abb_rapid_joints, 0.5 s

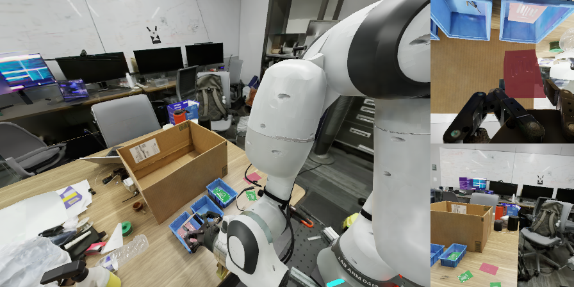R joints 9 22 38 -154 -140 108 160, 413 300 160, 91 16 -38, -19 98 -4, 57. Camera 99 395 738, 65 -47 -59, -62 -79 -5
MoveAbsJ [9.5,22.5,37.7,-154.4,-139.8,108.3,160.2], vmax, fine, tool0;
g_MoveTo 57.0;

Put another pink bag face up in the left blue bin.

MoveAbsJ [10.2,30.2,36.1,-150.0,-142.0,103.3,161.2], vmax, fine, tool0;
g_MoveTo 17.8;
